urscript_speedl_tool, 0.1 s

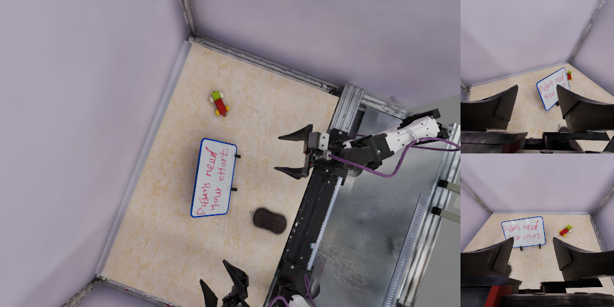R 153 757 34, -98 11 16, 17 15 97, 88. L -46 756 -326, -67 -7 74, 74 -12 66, 88. Camera 1126, 0 100 4, 100 0 0

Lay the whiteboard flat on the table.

speedl(in_tool([0.000, 0.000, 0.000, 0.00, 0.00, 0.00]), a=5) # right
rq_move(0) # right
speedl(in_tool([-0.125, -0.046, 0.056, -0.39, -0.17, -0.13]), a=5) # left
rq_move(0) # left
